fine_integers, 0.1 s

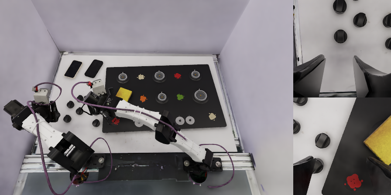R 277 236 133, 66 32 -67, 42 -91 -2, 86. L 192 462 168, 70 -1 -71, 1 -100 3, 46. Camera -166 5 992, 50 -1 -87, 3 -100 2
27669,23551,13312,-26490,-5772,-11635,8579,19187,46237,16849,28868,331,11877,4565

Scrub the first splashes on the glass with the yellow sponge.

30818,20251,13335,-27685,-1819,-13027,8594,19213,46279,17141,28902,221,11941,4628
